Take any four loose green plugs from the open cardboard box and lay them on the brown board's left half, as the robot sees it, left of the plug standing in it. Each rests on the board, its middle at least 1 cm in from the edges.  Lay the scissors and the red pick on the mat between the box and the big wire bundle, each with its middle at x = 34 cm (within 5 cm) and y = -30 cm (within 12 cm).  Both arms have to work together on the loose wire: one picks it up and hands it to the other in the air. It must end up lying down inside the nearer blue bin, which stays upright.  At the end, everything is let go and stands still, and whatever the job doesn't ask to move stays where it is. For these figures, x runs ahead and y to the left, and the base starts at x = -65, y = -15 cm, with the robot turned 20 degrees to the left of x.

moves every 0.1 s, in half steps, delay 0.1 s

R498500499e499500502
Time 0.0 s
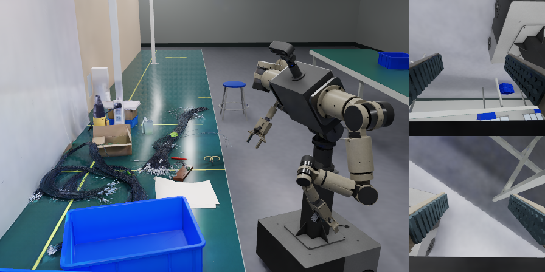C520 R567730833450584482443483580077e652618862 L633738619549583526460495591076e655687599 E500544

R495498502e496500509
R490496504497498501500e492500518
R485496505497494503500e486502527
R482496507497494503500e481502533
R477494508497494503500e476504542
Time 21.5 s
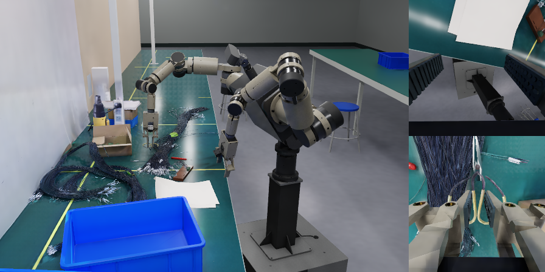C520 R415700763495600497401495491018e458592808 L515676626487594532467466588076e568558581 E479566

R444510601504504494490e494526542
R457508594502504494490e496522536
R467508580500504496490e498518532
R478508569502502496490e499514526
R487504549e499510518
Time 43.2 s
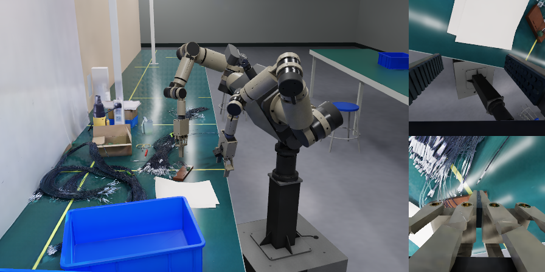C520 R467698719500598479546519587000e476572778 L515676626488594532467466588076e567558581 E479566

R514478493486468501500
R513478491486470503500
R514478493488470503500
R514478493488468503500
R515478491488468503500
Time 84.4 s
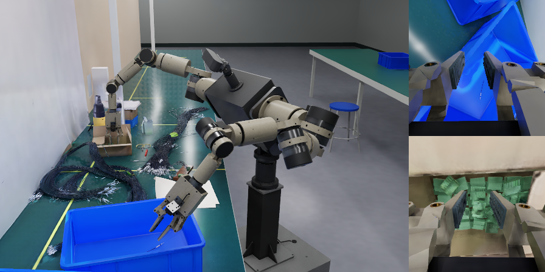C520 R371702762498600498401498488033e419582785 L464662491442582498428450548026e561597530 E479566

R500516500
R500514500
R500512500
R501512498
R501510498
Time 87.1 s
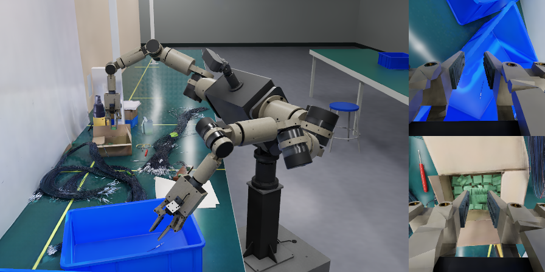C520 R372676763498600498401498489024e427570785 L464662491442582498428450548026e561597530 E479566

hold
R504502486502496501490e499498489
R517510453508486500490e493494463
R538522407515472500490e489492433
R563534368516460500490e488494408
R594546337516448502490e492498384
R629558321514436502490e497506371
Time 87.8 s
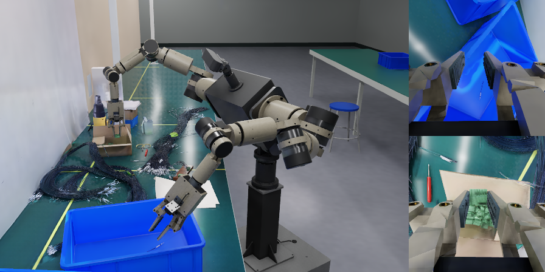C520 R385683735495599509408499460024e426570768 L464662491442582498428450548026e561597530 E479566

R665566317509430498490e506516363
R700566326502428494490e516524365
R725560352496428491490e523530376
R731548382491434487490e529532392
R711530419488446484490e530528415
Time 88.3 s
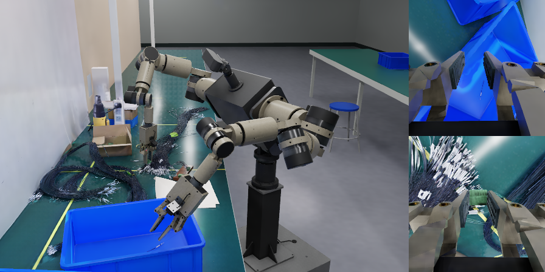C520 R445700690496600503457501410024e430575735 L465662490442582498428450547026e561597530 E479566

R673516450490458485490e525524438
R602508478494478490490e516516465
R537504494499492498490e508506486
R506500500
hold
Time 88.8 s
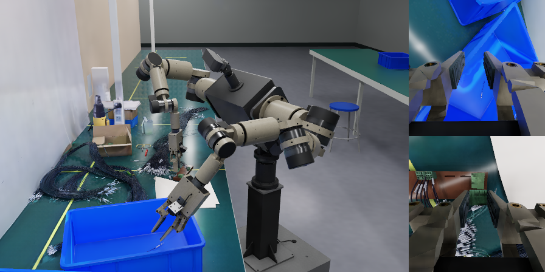C520 R463701685501600499472500404024e434579724 L465662490442582497427450547026e562597530 E479566

hold
hold
R493510504
R488520507500498500490
R493524504
R499524502
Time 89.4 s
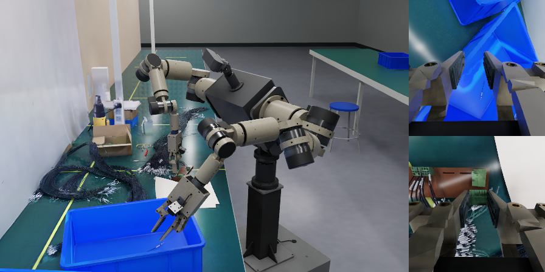C520 R462705685501600499473500404024e433581724 L465662490442582497427450547026e562597530 E479566

R499522502
R502516501
R507512498
R504506499500500500514
R502502501501500498512
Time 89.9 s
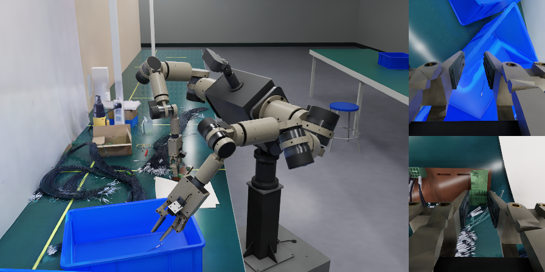C520 R463708685501600499473500404025e433583722 L465662490442582497427450547026e562597530 E479566

R500500500501500498510
hold
hold
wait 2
R499488502
R499476502
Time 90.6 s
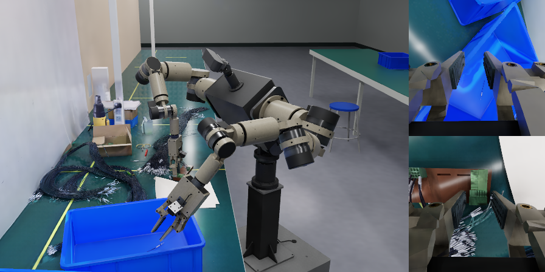C520 R463707686502600500473500404034e433582723 L465662490442582498427450547026e562597530 E479566

R500472500
R501472498
R501472498
R500474500
R500486500
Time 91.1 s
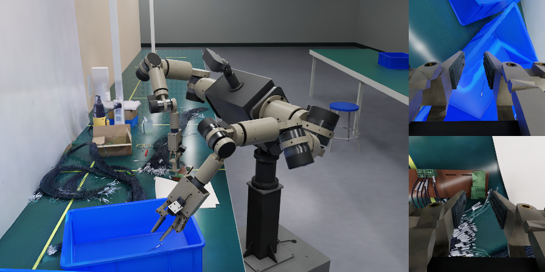C520 R463700685502600500473500404034e433579725 L465662490442582498427450547026e562597530 E479566

R500496500
hold
hold
R484500504501508502500e501496504
R446500516505530505500e496492515
R397498536509560511500e486486534
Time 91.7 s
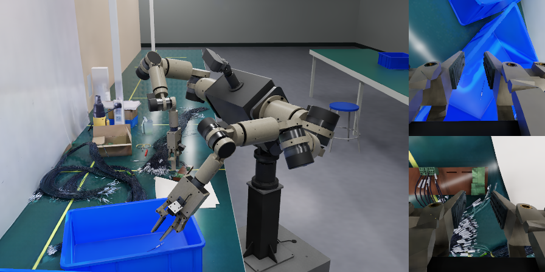C520 R454699688499600502456502410035e432576731 L465662490442582497427450547026e562597530 E479566

R357492558513586514500e482480549
R330484579510606515500e480476565
R318474603508624517500e480474580
R318462624505636518500e482476588
R326454638500640516500e485478598
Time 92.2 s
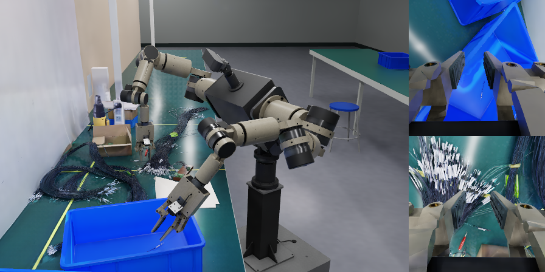C520 R408692715495599515400495502035e428571749 L465662490442582497427450547026e562597530 E479566

R345450648494642515500e490482603
R364450651492640514500e494488602
R386454647489630511500e500494598
R407458640485618510500e503498594
R428464625485602508500e507502585
